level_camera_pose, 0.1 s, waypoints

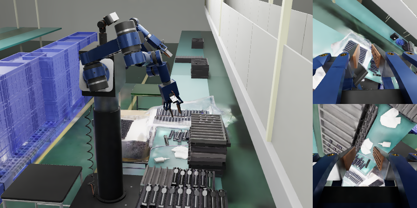R 100 636 1608, 27 94 19, -88 32 -35, 39. L 89 472 2272, 75 65 -9, 24 -40 -89, 26. Camera 928, 0 34 94, 100 0 0
R525659652527594519412532465039 L522618818575565491524460411026

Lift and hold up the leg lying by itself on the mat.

R527669665520595525408527471040 L522618818575565491524460411027
